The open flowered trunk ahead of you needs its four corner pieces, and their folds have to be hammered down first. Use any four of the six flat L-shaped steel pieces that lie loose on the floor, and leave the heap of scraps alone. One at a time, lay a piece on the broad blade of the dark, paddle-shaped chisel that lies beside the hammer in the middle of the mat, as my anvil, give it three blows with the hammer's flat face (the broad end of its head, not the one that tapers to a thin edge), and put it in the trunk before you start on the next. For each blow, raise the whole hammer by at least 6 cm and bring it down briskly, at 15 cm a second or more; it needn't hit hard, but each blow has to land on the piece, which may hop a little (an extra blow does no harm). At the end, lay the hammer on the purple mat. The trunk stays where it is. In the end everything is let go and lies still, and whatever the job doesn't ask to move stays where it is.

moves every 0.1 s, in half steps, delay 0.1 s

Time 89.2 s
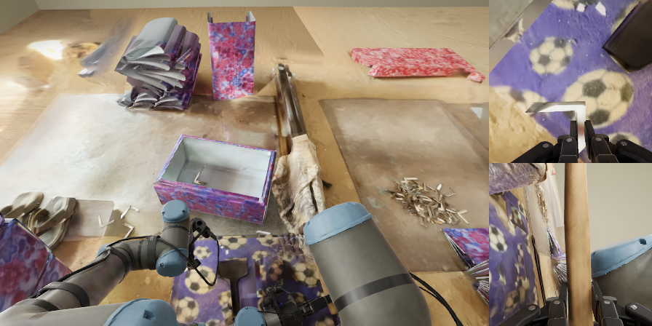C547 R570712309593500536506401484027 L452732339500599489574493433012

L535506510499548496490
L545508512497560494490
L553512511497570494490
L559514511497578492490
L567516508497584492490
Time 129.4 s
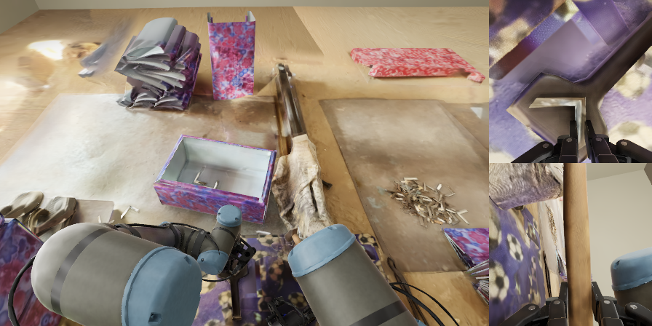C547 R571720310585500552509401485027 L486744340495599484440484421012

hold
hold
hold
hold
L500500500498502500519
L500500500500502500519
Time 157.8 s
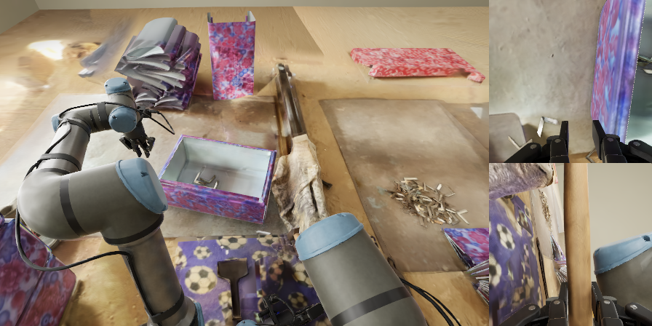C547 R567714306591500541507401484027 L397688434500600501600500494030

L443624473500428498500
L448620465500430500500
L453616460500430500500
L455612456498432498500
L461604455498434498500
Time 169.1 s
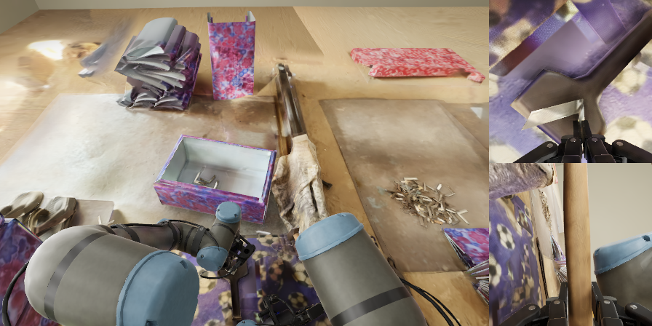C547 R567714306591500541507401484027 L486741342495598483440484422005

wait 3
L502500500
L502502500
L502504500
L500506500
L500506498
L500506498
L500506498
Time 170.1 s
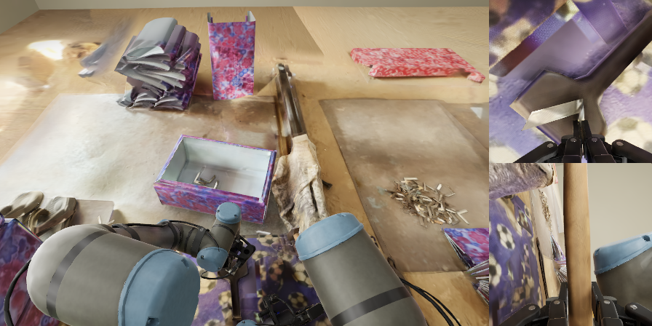C547 R567714306591500541507401484027 L486742341495598483440484421005

L500506498
L500508498
L500508498
L500506498
hold
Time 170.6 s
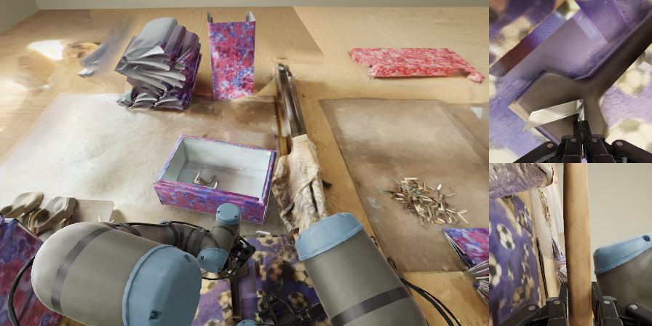C547 R567714306591500541507401484027 L486743341495598483440484421005

hold
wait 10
L500500496500498500526
L500500496500498500526
L500500498500498500525
L500498502500500500512
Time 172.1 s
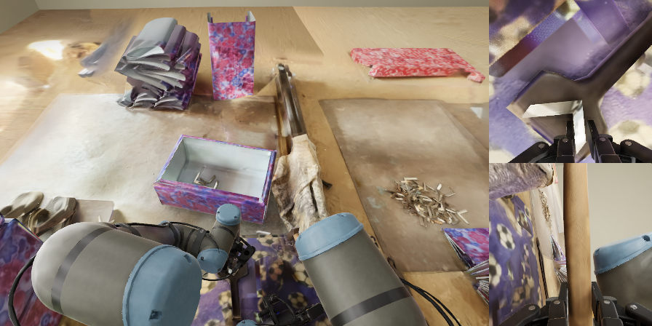C547 R567714306591500541507401484027 L486743341495598483441484421024

L500486504
L501476504
L501468506
L501468506
L501468506
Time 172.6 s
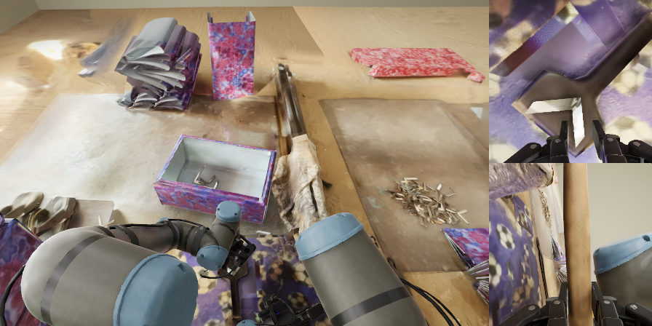C547 R567714306591500541507401484027 L486739342495598483441483421030

L501468508
L501480506
L501490504
hold
hold
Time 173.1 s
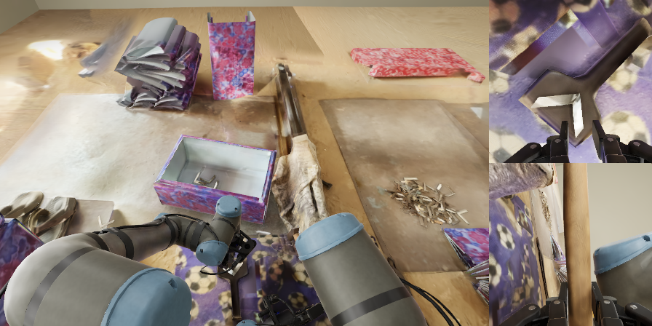C547 R567714306591500541507401484027 L486735342495598483441484421030

L486492500502500498500
L450470494508500497500
L409450483515498494500
L383444471519498492500
L384454461521498495500
L402472458519500496500
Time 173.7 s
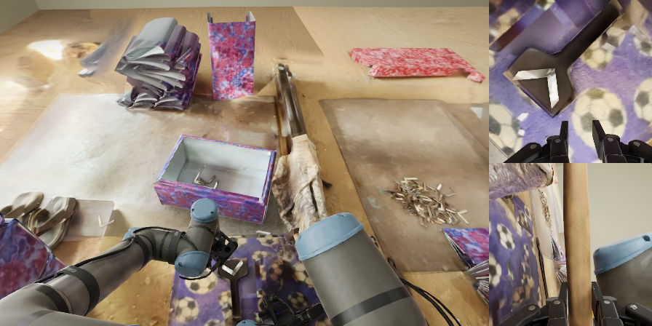C547 R567714306591500541507401484027 L470726339499600492441493420030

L437486468514500500500
L472496484
L495500495
hold
hold
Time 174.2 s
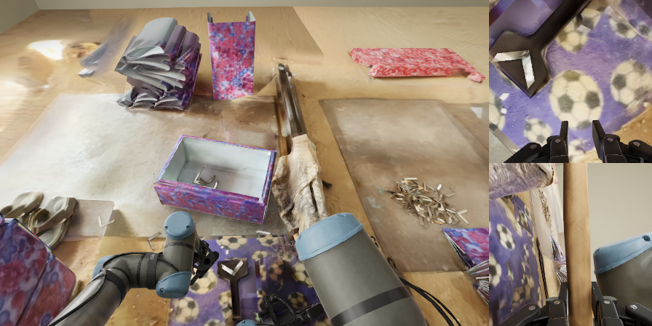C547 R567714306591500541507401484027 L460723334500600500441500420030

hold
R487498506498490500490
R453490518492462499490
R406478527489428495490
R369472518485406492490
R363472499487410490490
R397480487491436493490
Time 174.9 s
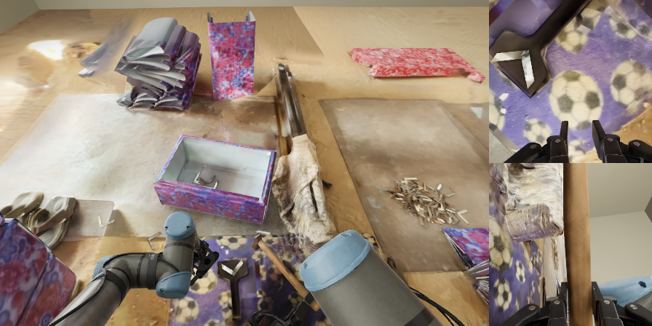C547 R550711309564501577508400495027 L460724334500600500441500419030

R451488490496470498490
R486496496500492500490
hold
hold
hold
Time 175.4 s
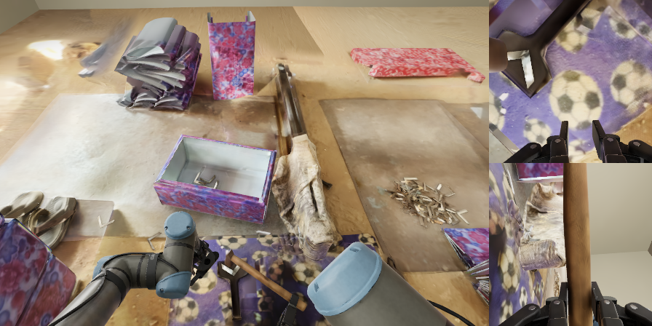C547 R540709308547502588506400499027 L460724334500600500441500419030

hold
R500512502505502511490
R501524504511502522490
R501532504514502530490
R503530504516500530490
R503530504517500528490
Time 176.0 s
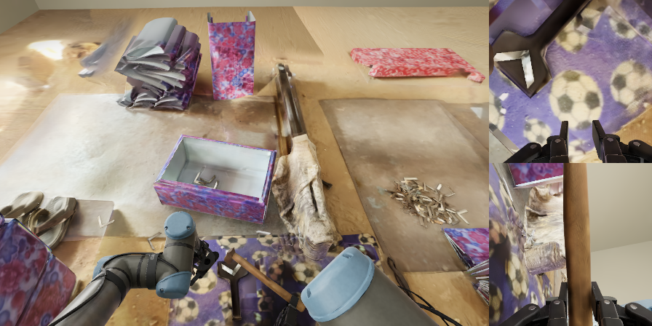C547 R540713308547503588520402492027 L460724334500600500441500419030

R503532506517500528490
R501532506515500528490
R503532506514502530490
R503532506516502530490
R503532506516502530490
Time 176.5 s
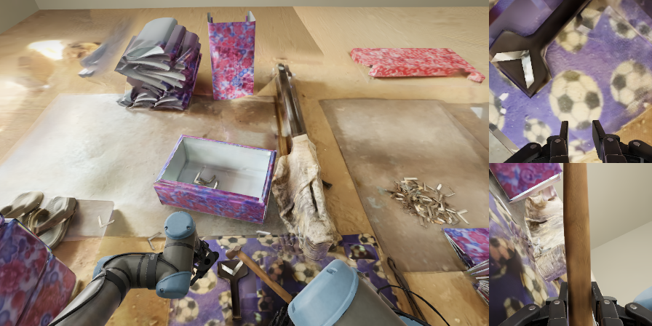C547 R541721310547503588544413479027 L460724334500600500441500419030

R501532504517500528490
R502532502515500528490
R502520500487500476490
R502508500459498424490
R500500500440498386490
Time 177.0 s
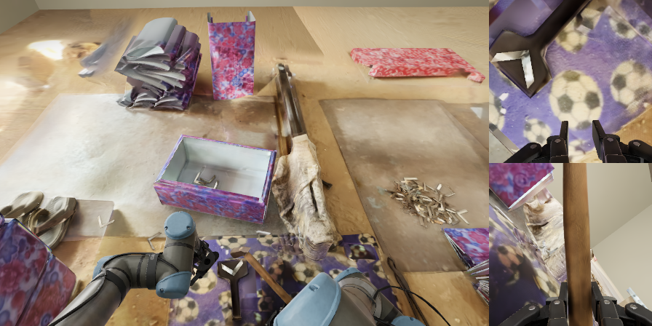C547 R541726310547503588546414478027 L460724334500600500441500419030

R500500500440496386490
R500488500469498442490
R502476500500500500490
R502468500516502530490
R502468500510502519490
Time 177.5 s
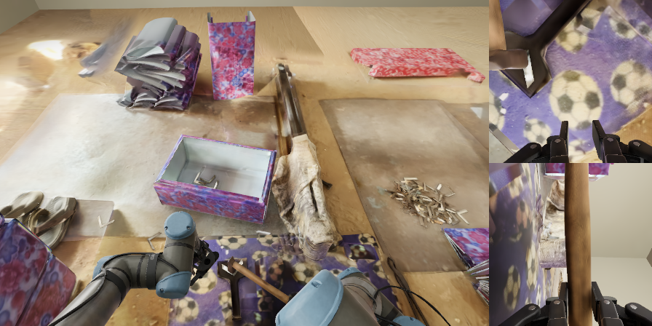C547 R541723310547502588501400502027 L460724334500600500441500419030

R502468500503500508490
R502468500
R502468500
R500468502
R500468500
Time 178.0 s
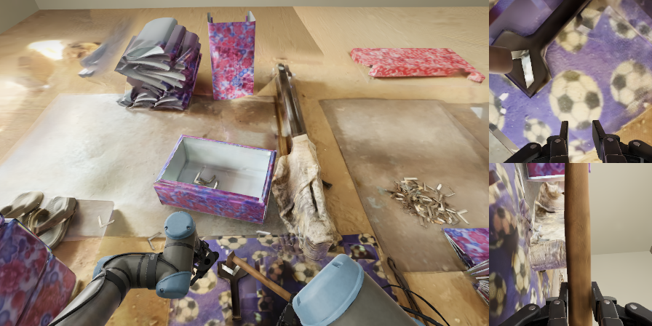C547 R541716310547503588507400500027 L460724334500600500441500419030

R500468500
R500468500
R500468500
R500480500
R500492500
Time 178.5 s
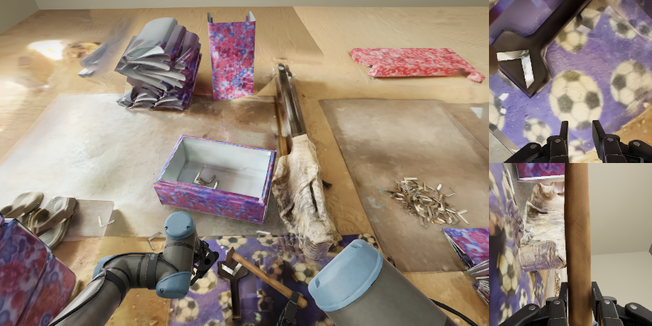C547 R541709310547503588507400500027 L460724334500600500441500419030

hold
hold
R500512498507502511490
R500524498511502522490
R502522498510502517490
R502522498510500517490
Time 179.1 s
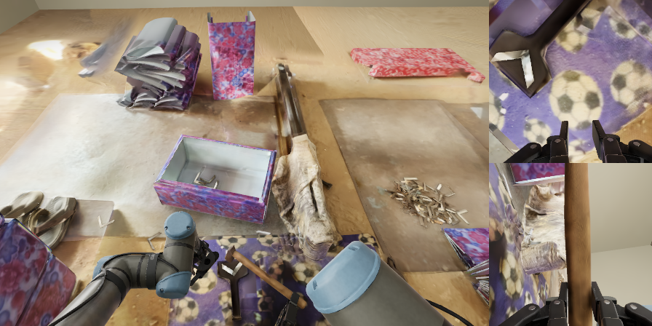C547 R541711310547503588515401495027 L460724334500600500441500419030

R502524496512500520490
R500520498510500517490
R502520498510500517490
R502526498511500522490
R502522498510500519490
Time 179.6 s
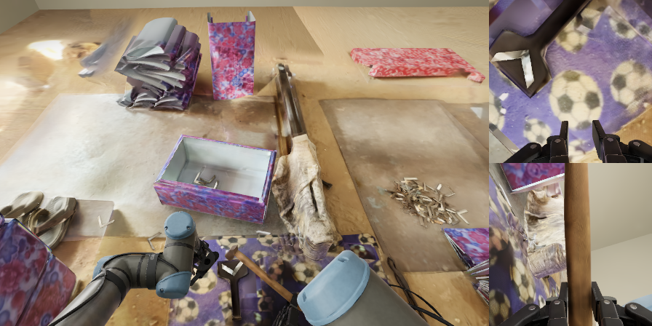C547 R541716309547503588529405488027 L460724334500600500441500419030

R502522498510502519490
R502524498511502522490
R502522498512502518490
R500520498510500517490
R500524496511500522490
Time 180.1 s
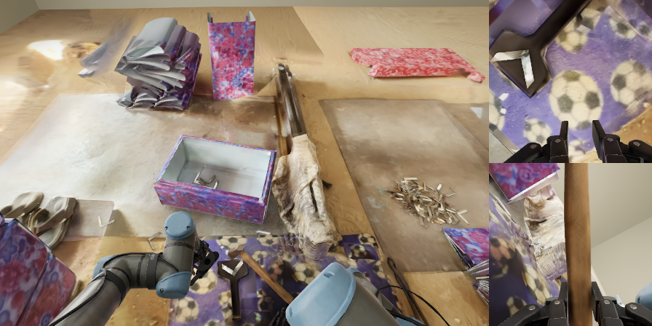C547 R542721309547503588543412479027 L460724334500600500441500419030

R500522496510500519490
R502522498512500518490
R502524500511500522490
R500520500487500476490
R500508502459498422490
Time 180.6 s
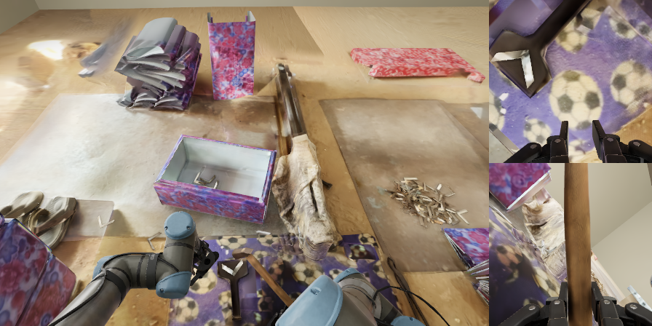C547 R542726308547503588555421473027 L460724334500600500441500419030

R500502500440496384490
R502500500440496386490
R502488500469498442490
R502476500500500500490
R502468500516502530490
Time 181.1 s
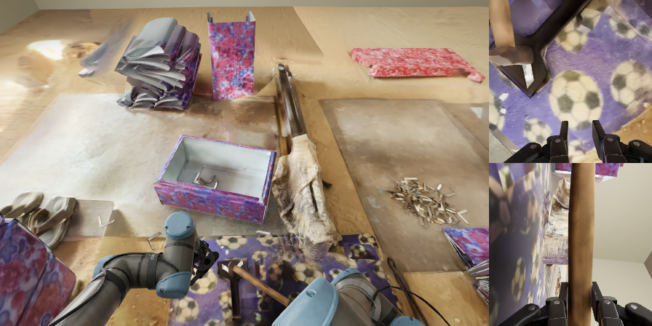C547 R542725308547503588498400504027 L460724334500600500441500419030

R500468500512502520490
R500468500505500507490
R500468500
R500466500
R502466502
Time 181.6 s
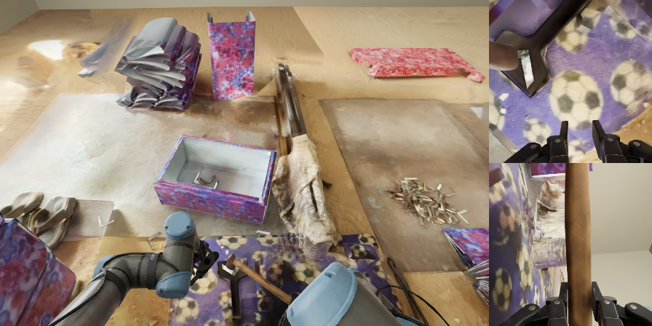C547 R542718308547502588507400499027 L460724334500600500441500419030

R500468500
R500468500
R500468500
R500468500
R500492500505500511490
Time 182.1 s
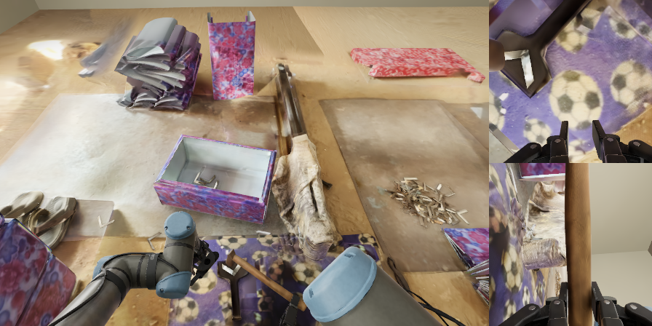C547 R542711308547502588506400499027 L460724334500600500441500419030

R500514500511502522490
R502532500514502530490
R502532500517500528490
R502532500515500528490
R502532500517500528490
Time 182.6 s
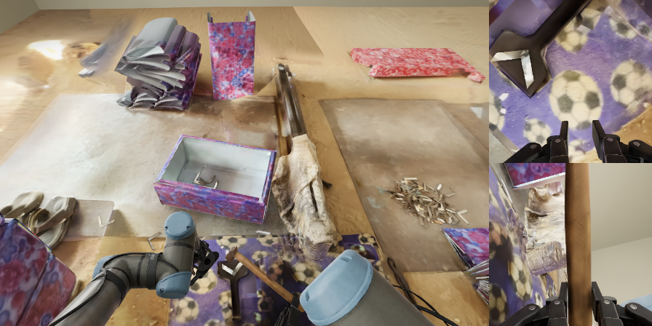C547 R542715308547503588524404490027 L460724334500600500441500419030

R502532502514502530490
R502532502516500530490
R502532502517500528490
R502532500517500528490
R502532500517502528490
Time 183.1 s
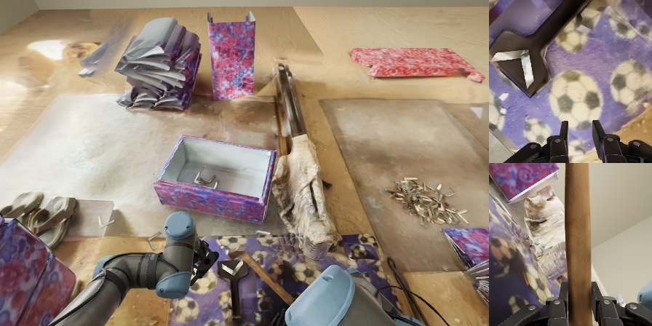C547 R542722308547503588546414478027 L460724334500600500441500419030

R500532500515502528490
R500520500487500476490
R500508500459498424490
R500500500440496386490
R502500500440496386490
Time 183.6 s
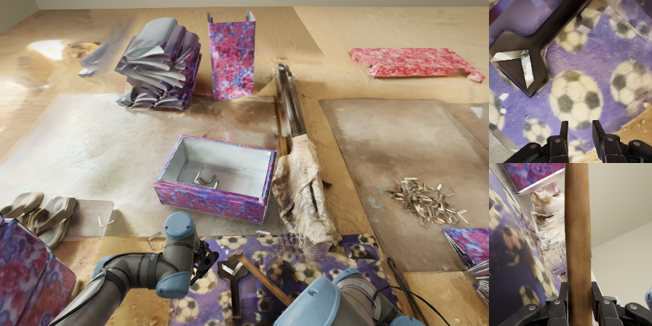C547 R542727308547503588530406487027 L460724334500600500441500419030

R502488500469498442490
R502476500500500500490
R500468500516502530490
R500468502512500520490
R500468500505500507490
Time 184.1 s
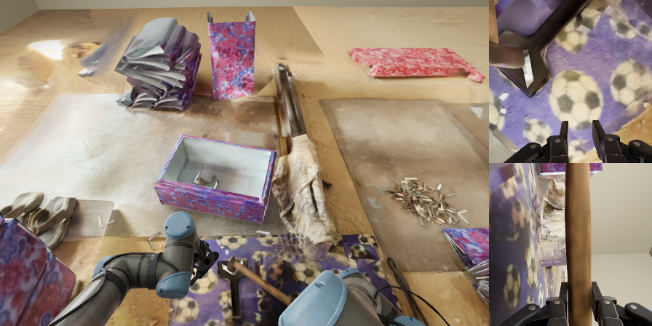C547 R542723308547503588504400501027 L460724334500600500441500419030

R502468500
R502468500
R500468500
R500466500
R500466500
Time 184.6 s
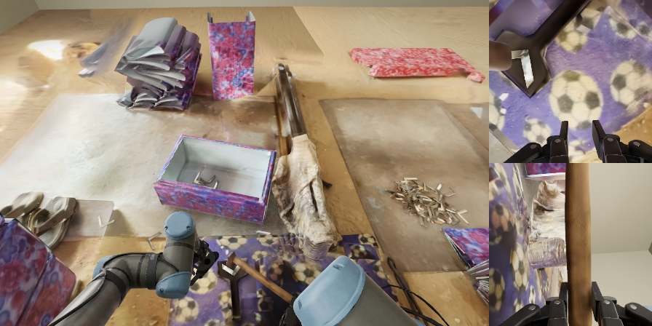C547 R542715308547502588506400499027 L460724334500600500441500419030

R500480500
R500492500
hold
hold
R517502506498510498490
R561506514499536496490
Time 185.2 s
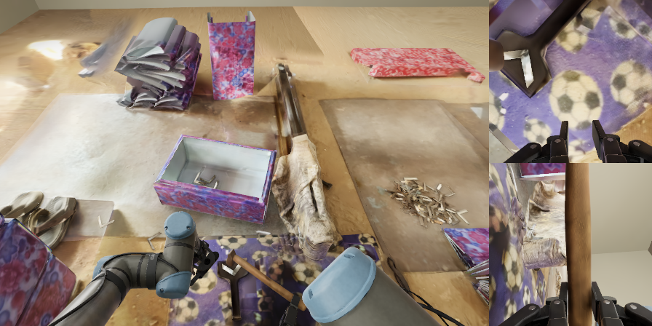C547 R542712308548502588506400499027 L460724334500600500441500419030

R609510516497568494490
R634512505497586492490
R620512489495584491490
R581508482497560494490
R536504488498528498490
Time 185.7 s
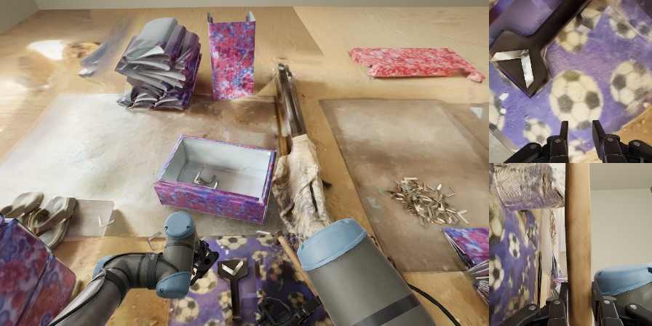C547 R567714309588500547500400500027 L460724334500600500441500419030

R508502497500506500490
hold
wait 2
L505502505498498500500
L523508513494498499500
L545518526490494501500
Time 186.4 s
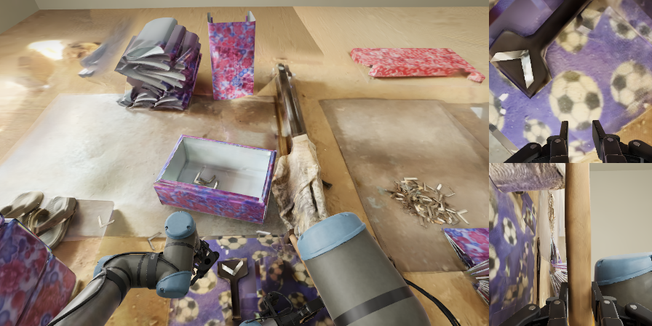C547 R568714308589500545500400500027 L461724334500600499441499419030

L568532533486494502500
L584546535485492504500
L593560530485492506500
L592566522487492508500
L577562512487494508500
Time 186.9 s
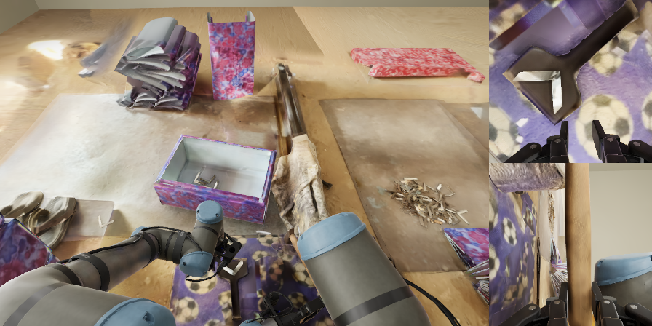C547 R568714308589500545500400500027 L478734341497599488446489417030

L552544504493496505500
L524520501
L506504501
hold
hold
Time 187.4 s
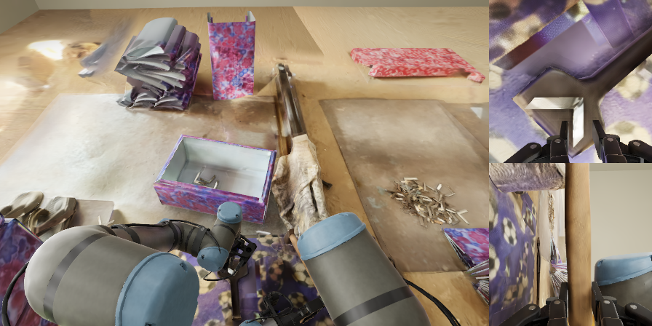C547 R568714308589500545500400500027 L486741341495599484448483416030

hold
L500502502
L500506502
L500508500500502500500
L500508498
L500508498
L500506498
L500506498
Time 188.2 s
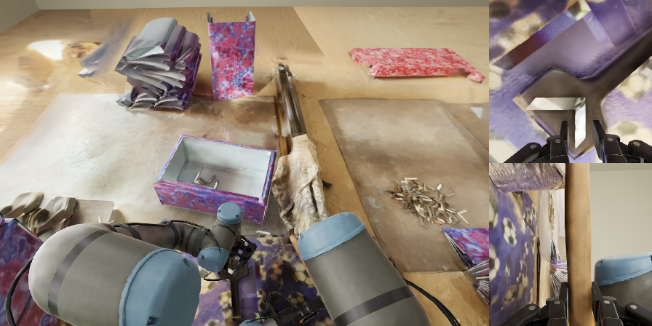C547 R568714308589500545500400500027 L486742342495599484448483416030

L500506498
L498508498
L499508496
L499508496
L500506498
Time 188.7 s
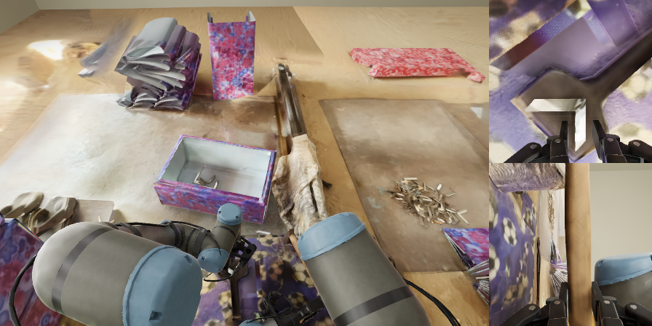C547 R568714308589500545500400500027 L486743342495599484448483416030

L500506498
L500506498
L498508498
L498506498
L498504498
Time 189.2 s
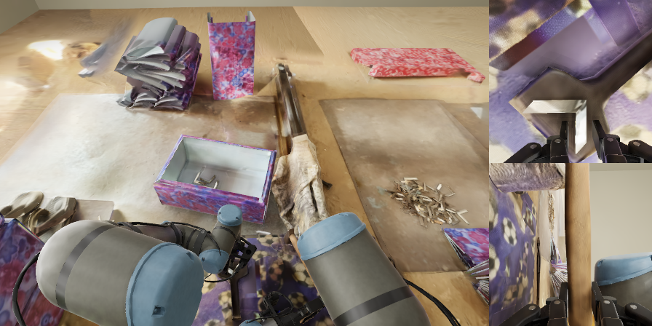C547 R568714308589500545500400500027 L486744341495599484448483416030

hold
hold
hold
L500502500498502500470
L500500500500502500470
L500500500500500500472
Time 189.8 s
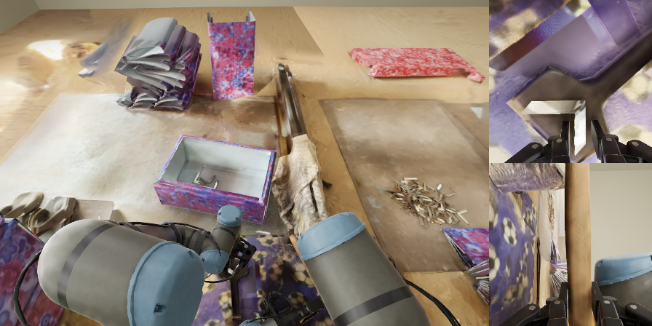C547 R568714308589500545500400500027 L486745341494598483447483417020

L500498500500500500488
L502488502500500500488
L503476504500500498488
L503468506
L503468506
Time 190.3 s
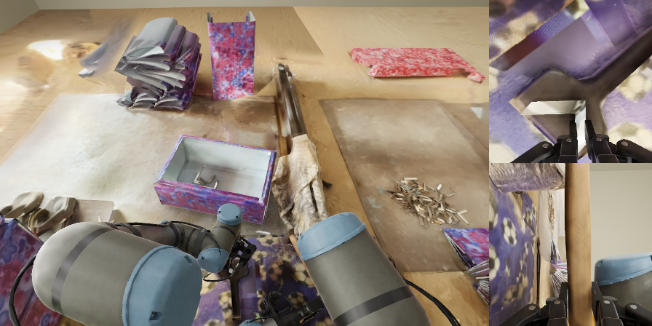C547 R568714308589500545500400500027 L486742341495598483447483417012

L501468508
L501468508
L501478506
L501490504
hold
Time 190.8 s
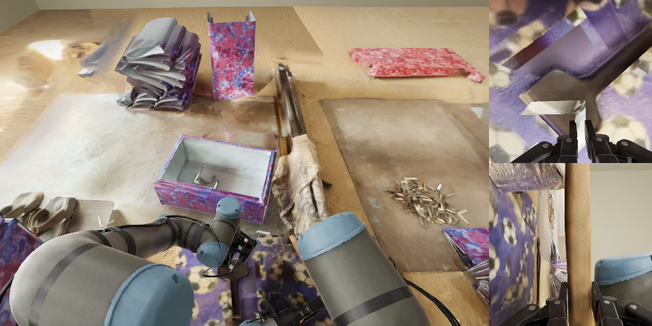C547 R568714308589500545500400500027 L487736342495599483447483417012

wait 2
L503492510
L508468535
L511432570502500500490
L514394600504500500490
L514362615506498499490
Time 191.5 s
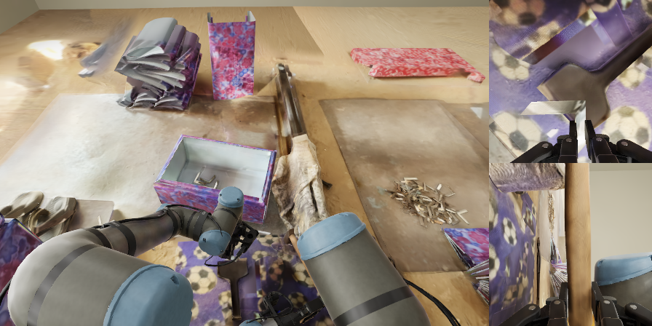C547 R568714308589500545500400500027 L488728351495599484447484417012

L512334616506498499490
L505314605506498499490
L497306588
L492312567504498499490
L488330547504498499490
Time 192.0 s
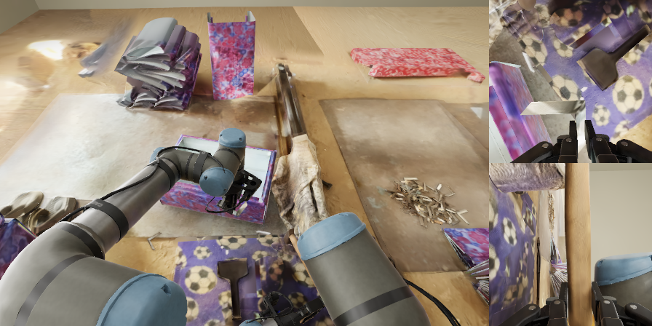C547 R568714308589500545500400500027 L490689375496599488448488415012

L489366527
L492416513
L496464503
L498492500
hold
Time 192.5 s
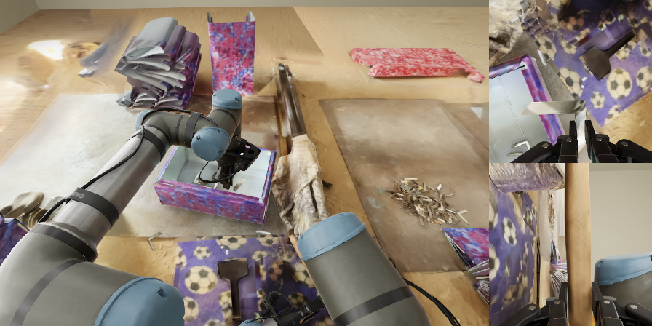C547 R568714308589500545500400500027 L488666380497599490449490415012

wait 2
L500514518502500500490
L500550566504500499490
L498606631506498499490
L490664680506498497490
L481708703506496497490
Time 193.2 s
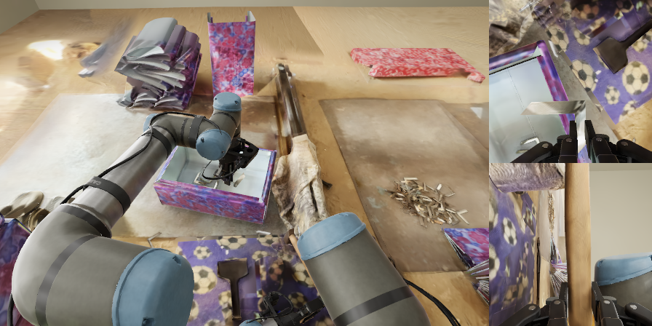C547 R568714308589500545500400500027 L488678395497600493449492414012

L467740697506496497490
L458750674508496497490
L455740637508498497490
L460698598506498499490
L473632557
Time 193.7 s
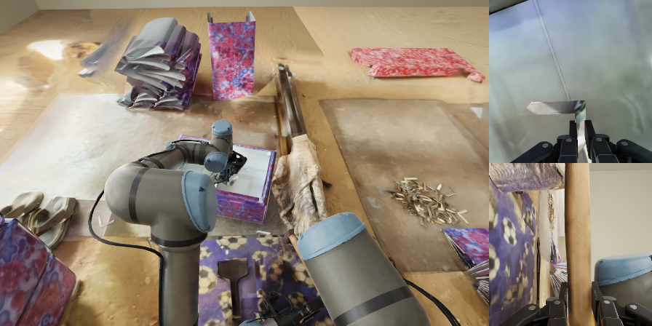C547 R568714308589500545500400500027 L480731435500600499451499413012

L487558525
L495516505
hold
hold
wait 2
L500500500500500500518
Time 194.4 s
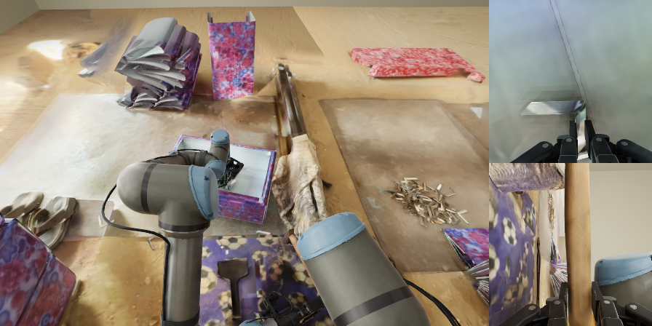C547 R568714308589500545500400500027 L477743440500600500452500412012

L500500500500500500518
L500500500500500500518
L500500500500500500508
hold
hold
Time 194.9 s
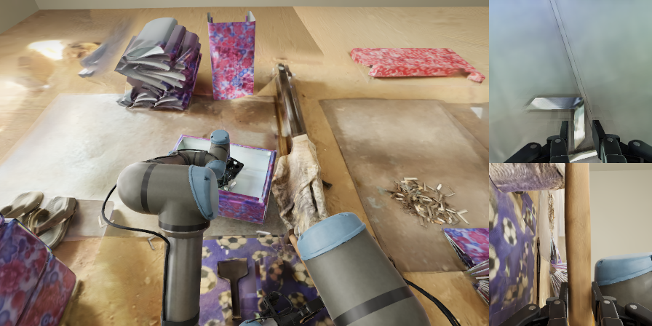C547 R568714308589500545500400500027 L477743440500600500452500412030

L500474502
L500410504
L496324500
L494260487
L490244469
L491272459
